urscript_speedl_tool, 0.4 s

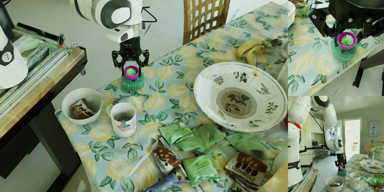R -50 691 681, 0 98 -20, -100 -1 -7, 59. Camera 749, 0 77 63, 100 0 0

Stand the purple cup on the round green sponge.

speedl(in_tool([0.001, 0.002, 0.001, -0.02, 0.01, 0.01]), a=5)
rq_move(22)
